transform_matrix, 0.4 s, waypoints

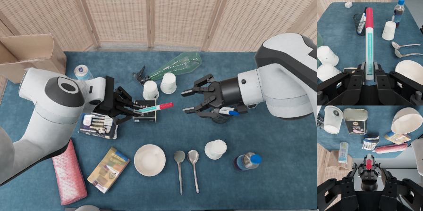R 394 -76 267, -7 86 -50, -100 -8 0, 45. L 384 89 191, 5 -76 -65, -100 -7 0, 14. Camera 148 10 848, 37 0 -93, 5 -100 1
right matrix: 0.041 -0.997 -0.070 0.394 -0.499 -0.081 0.863 -0.076 -0.866 -0.001 -0.500 0.267; gripper: 0.045
left matrix: 0.047 -0.997 0.055 0.384 -0.645 -0.073 -0.760 0.089 0.762 0.001 -0.647 0.191; gripper: 0.014

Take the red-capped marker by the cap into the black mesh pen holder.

right matrix: 0.036 -0.997 -0.062 0.393 -0.491 -0.071 0.868 -0.028 -0.870 -0.001 -0.493 0.235
left matrix: 0.047 -0.997 0.056 0.384 -0.645 -0.074 -0.761 0.089 0.763 0.000 -0.646 0.191; gripper: 0.000
